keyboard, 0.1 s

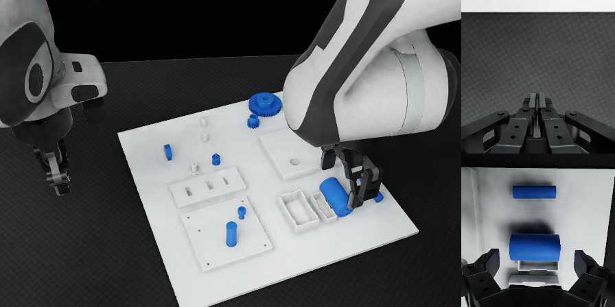R 172 638 559, -1 100 1, 36 1 -93, 76. L -237 590 516, 0 100 0, 36 0 -93, 1. Camera 700, 0 72 70, 100 0 0

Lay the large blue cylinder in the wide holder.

R> f3 L> x1
